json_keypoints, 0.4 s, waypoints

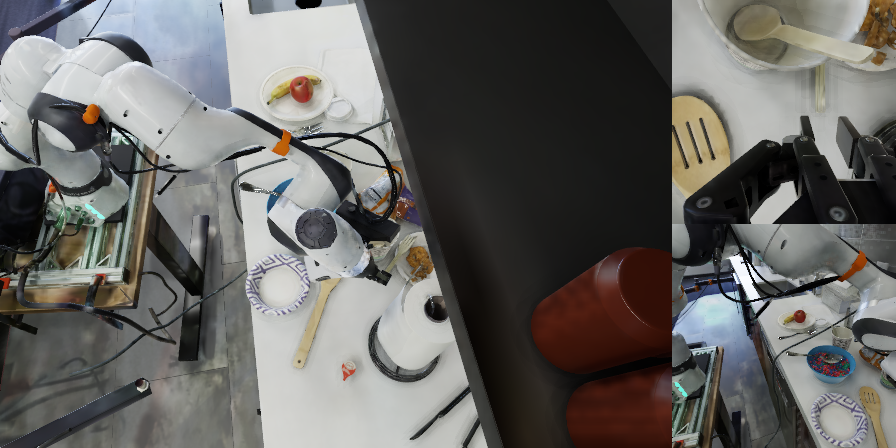R 714 -314 72, 36 10 -93, 75 -62 23, 25. Camera 600 -656 1010, 4 45 -89, 100 -6 1
{"arm": {"points": [671.0, -325.6, 183.5, 697.4, -299.7, 67.2, 731.0, -327.4, 77.3]}}

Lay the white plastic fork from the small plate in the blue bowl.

{"arm": {"points": [693.5, -319.9, 131.9, 721.5, -294.7, 15.8, 755.1, -322.0, 26.5]}}
